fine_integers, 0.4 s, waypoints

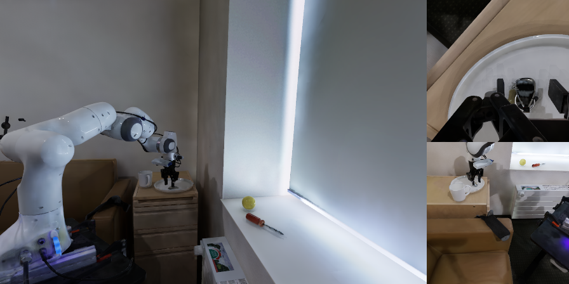R 739 234 80, -2 1 -100, -8 100 1, 56. Camera -214 -837 553, 79 60 -13, 61 -80 2
73941,23373,8011,1198,-31203,-156,5611

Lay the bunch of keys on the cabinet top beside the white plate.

74839,23601,6121,1259,-31360,-68,5624
